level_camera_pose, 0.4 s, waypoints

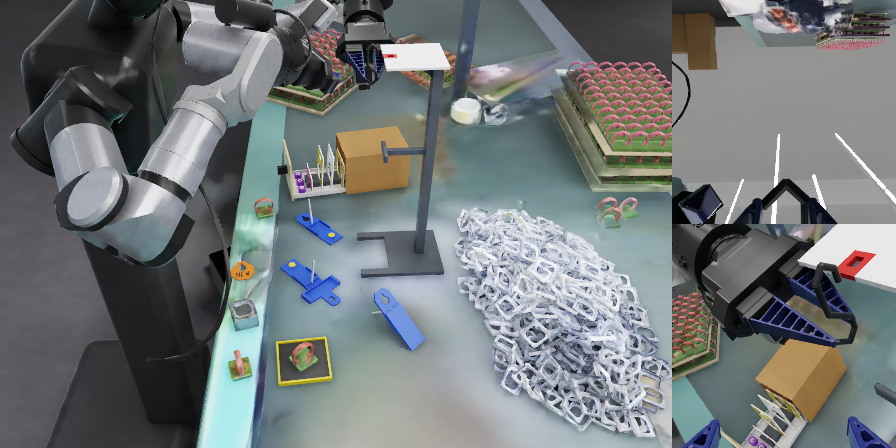R -24 437 984, 42 36 83, 73 40 -55, 62. L 62 497 1062, 4 27 -96, 100 -1 4, 24. Camera 962, -1 63 78, 100 1 0
R494609496542536583573540445062 L516624515504527404600499504024

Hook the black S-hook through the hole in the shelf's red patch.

R494609496542536583574540445061 L517624516504527404600499504011
